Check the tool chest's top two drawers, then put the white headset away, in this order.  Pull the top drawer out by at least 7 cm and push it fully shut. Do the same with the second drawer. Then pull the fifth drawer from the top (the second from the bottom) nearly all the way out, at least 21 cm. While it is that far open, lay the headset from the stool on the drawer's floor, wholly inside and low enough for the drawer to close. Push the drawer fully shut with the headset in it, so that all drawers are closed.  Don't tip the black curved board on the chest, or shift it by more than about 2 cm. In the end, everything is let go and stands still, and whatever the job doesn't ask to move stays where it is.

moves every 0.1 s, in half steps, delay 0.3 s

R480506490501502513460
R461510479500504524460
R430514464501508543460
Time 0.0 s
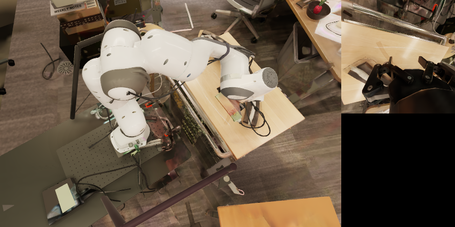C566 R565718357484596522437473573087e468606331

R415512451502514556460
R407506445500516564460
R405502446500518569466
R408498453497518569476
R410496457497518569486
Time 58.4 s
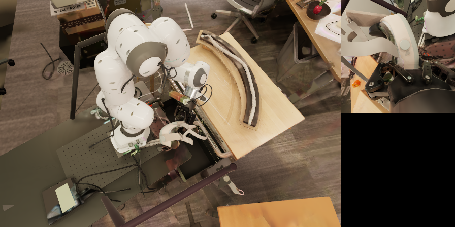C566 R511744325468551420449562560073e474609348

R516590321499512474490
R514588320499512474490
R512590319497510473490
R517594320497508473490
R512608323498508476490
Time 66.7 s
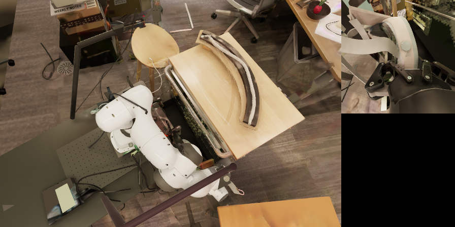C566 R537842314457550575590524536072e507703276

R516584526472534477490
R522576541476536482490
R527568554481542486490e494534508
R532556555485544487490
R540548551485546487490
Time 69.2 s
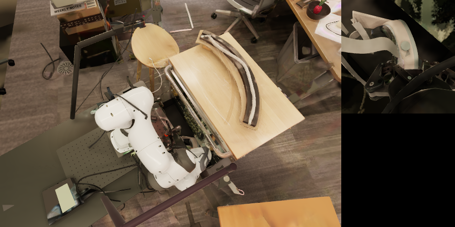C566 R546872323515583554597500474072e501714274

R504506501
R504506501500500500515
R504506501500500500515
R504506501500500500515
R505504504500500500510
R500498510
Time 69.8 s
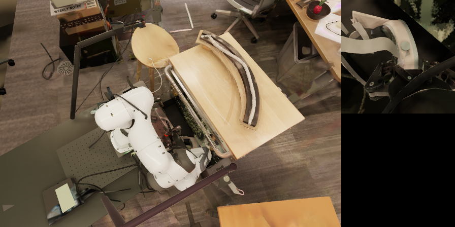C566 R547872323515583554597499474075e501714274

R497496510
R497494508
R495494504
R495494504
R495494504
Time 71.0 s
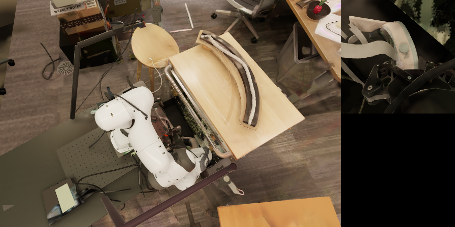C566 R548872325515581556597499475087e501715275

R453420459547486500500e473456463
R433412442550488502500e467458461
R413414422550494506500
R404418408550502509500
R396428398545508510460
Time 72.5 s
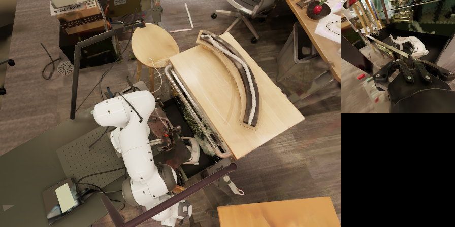C566 R509847287517539591594522473015e479707259

R505574514495512516500e511552523
R504552508498508513500
R499534502497502510500
R494522495497500510500
R489516492499500509500
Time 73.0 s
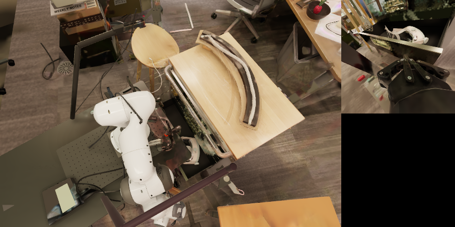C566 R507858287524543587589527463000e477712260

R486514492500502510500
R485514494501502508500
R487512498500500507500
R492510501
R496506505
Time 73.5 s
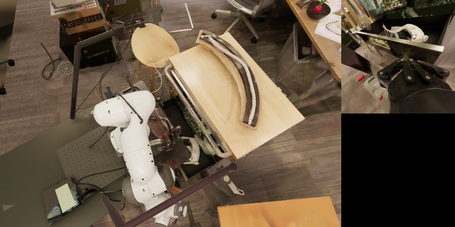C566 R508859286523545586588528462000e478714261

R498504503
hold
hold
hold
hold
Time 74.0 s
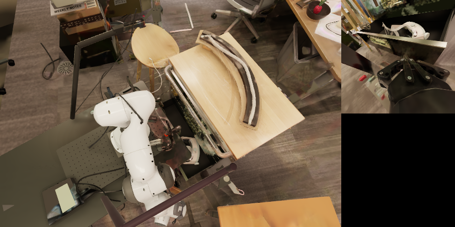C566 R507861286522545586587530462000e478715262

hold
hold
hold
hold
hold
R515496506
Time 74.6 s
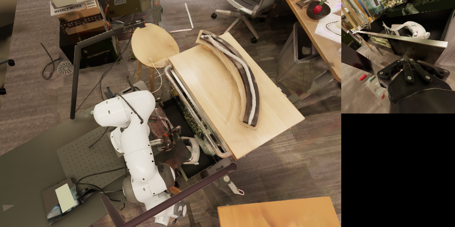C566 R506861286521545586588530462000e478715262

R528496513
R538494520503502500500
R544494522
R548496525
R550498526
R561498535
R571500542
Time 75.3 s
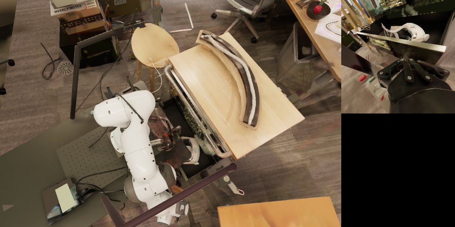C566 R510860288521545587588531463000e479715262

R584500548
R601498558e553502526
R595496556502506497500e550502526
R601496558502506497500
R603496559502506497500
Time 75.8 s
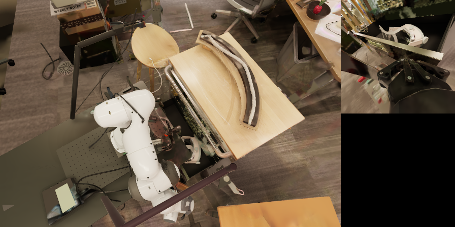C566 R518860292519545587588531465000e484715264

R596496555502506497500
R601496555502508497500
R602498557502508497500
R599498554502508497500e543512536
R603498555502508497500e547514541
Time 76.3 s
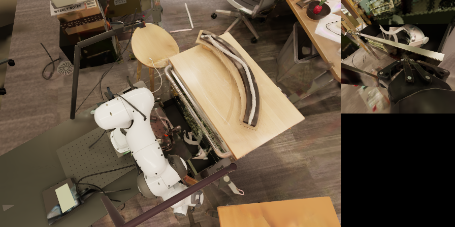C566 R532860301519545587588531465000e492715269

R607498557502508497500
R594500551502506497500
R592500550502508497500
R584500544502508497500
R571500534502510497500e527512532
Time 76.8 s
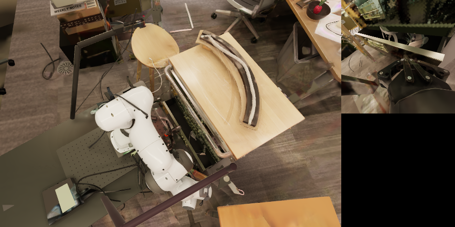C566 R547860309520546587588530464000e499716274

R564500531502508497500e527512532
R559500528501508498500
R550500524501506498500
R545500520
R540500517501506498500
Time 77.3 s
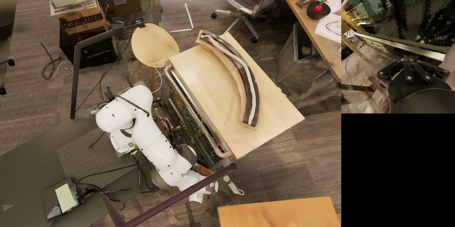C566 R557860315521546586588530463000e504717279

R538500515502506497500
R534500515502506497500
R537502514502508497500e515510523
R540500517502508497500e517510527
R545500520502506497500
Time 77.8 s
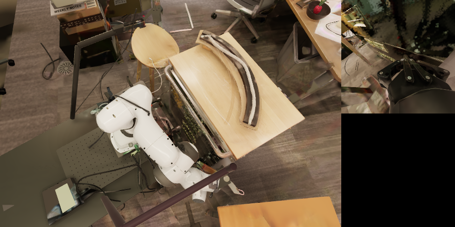C566 R561860317520546586588530463000e506718281

R544496522504504495500
R544492522505504494500
R544490522506506495500
R544490522506508495500
R544490522506508495500
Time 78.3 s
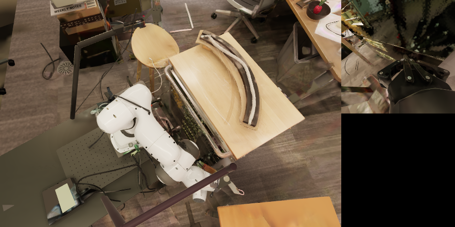C566 R561861317520548585588530463000e508718283

R544490522506508495500
R544490522506508495500
R544490522506508495500
R517494507504504495500
R492498494501500498500
R483500490
R465498480
R458496477
R455490480e498484489
R460486483504502495500e498482486
R473482490504502495500
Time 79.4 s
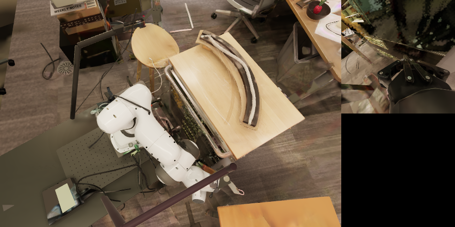C566 R559863315518550585587531463000e508718283

R477480494504502495540
R484474495506502495540
R482474494505502494540
R481472492505502494540
R481472492506502492540
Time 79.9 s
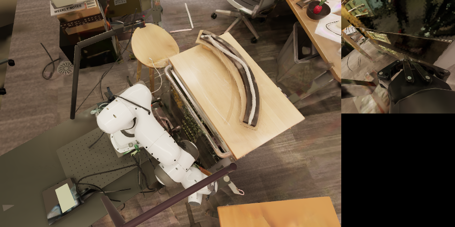C566 R552865312518551584587532463007e507718282

R481472492506502492540
R485472494507502493540
R490474497506504495538
R494474501505502494528
R498474503505502494519
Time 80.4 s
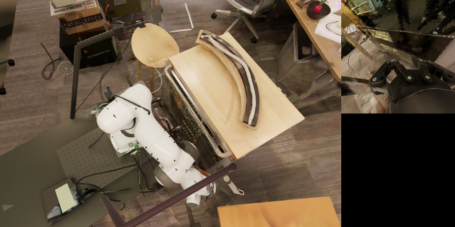C566 R549865310517551584587532463054e506718281

R500474503505502494510
R500474503505502494500
R500476500505502494500
R498482499504502495500
R498490499
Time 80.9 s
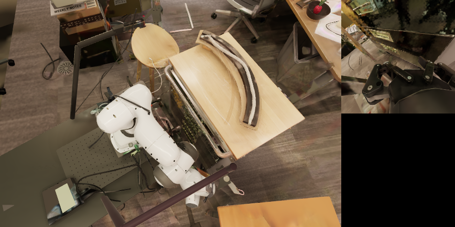C566 R548864310517550585588532463087e506717281

hold
hold
R500504503
R502504501
R502504501
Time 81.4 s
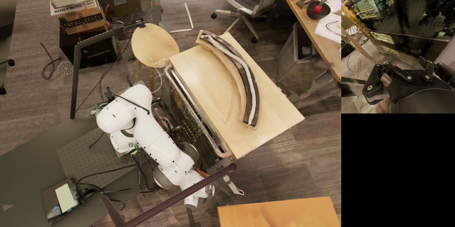C566 R548861310520548586588530463087e506715279

R502504501
R502504501
R502504501
R502504501
R503504500
R502504501
R502504501
R502504501
R503504500
R503504500
R503504500
R501504498
R501504498
R501504498
R501504498
R500504500
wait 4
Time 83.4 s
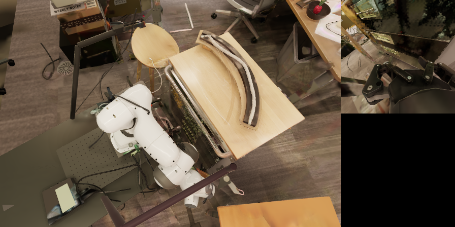C566 R548861310519548586588530463087e506715280

hold
hold
hold
hold
hold
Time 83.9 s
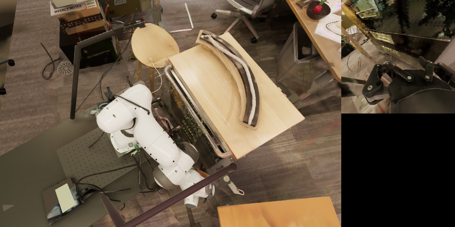C566 R548861310519548586588530463087e506715280

hold
hold
hold
hold
hold
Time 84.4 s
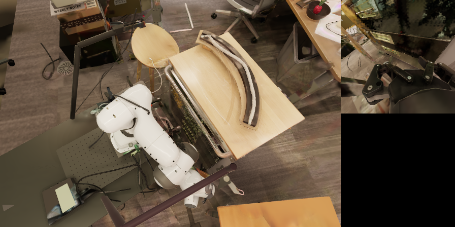C566 R548861310519548586588530463087e506715280

hold
hold
hold
hold
hold
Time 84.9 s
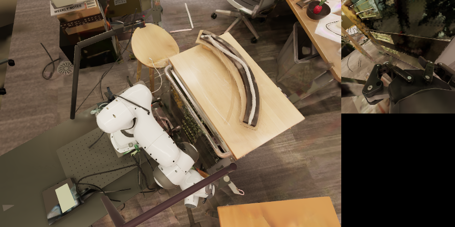C566 R548861310519548586588530463087e506715280

done
